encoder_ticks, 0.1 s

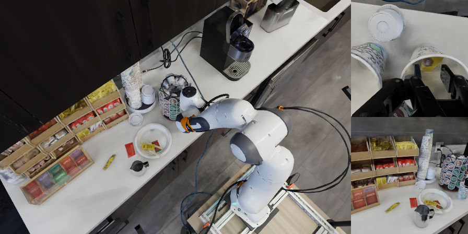R joints 5 10 -8 -136 -1 147 -12, 505 -34 99, -1 -3 -100, -16 99 -2, 35. Camera 100 388 1344, 34 -28 -90, -63 -77 0
2099,2166,1958,502,2039,3720,1907,35

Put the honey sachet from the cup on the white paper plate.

2089,2170,1967,488,2071,3740,1873,34
